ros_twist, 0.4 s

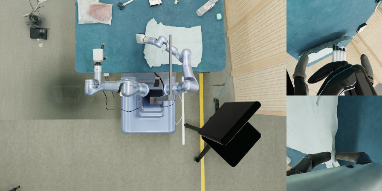R 453 69 97, 19 -49 -85, 16 87 -47, 7, tips 0 100 109, -14 113 139, -27 84 109, -35 83 78, -49 86 64. L 320 411 205, 47 -67 -57, 85 18 50, 98, tips 30 66 140, 39 151 145, 49 71 98, 49 79 70, 61 81 55. Camera -123 196 1939, 4 -6 -100, -1 -100 6

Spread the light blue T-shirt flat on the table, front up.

right_twist: {linear: {x: 0.001, y: 0.033, z: -0.123}, angular: {x: 0.14, y: -0.02, z: 0.03}}
right_gripper: {position: 0.000}
right_thumb: {thumb_x: 0.000, thumb_y: 0.000, thumb_z: 0.000}
right_index: {index_x: 0.000, index_y: 0.000, index_z: 0.000}
right_middle: {middle_x: 0.000, middle_y: 0.000, middle_z: 0.000}
right_ring: {ring_x: 0.000, ring_y: 0.000, ring_z: 0.000}
right_little: {little_x: 0.000, little_y: 0.000, little_z: 0.000}
left_twist: {linear: {x: 0.000, y: 0.000, z: 0.000}, angular: {x: 0.00, y: 0.00, z: 0.00}}
left_gripper: {position: 0.098}
left_thumb: {thumb_x: 0.000, thumb_y: 0.000, thumb_z: 0.000}
left_index: {index_x: 0.000, index_y: 0.000, index_z: 0.000}
left_middle: {middle_x: 0.000, middle_y: 0.000, middle_z: 0.000}
left_ring: {ring_x: 0.000, ring_y: 0.000, ring_z: 0.000}
left_little: {little_x: 0.000, little_y: 0.000, little_z: 0.000}
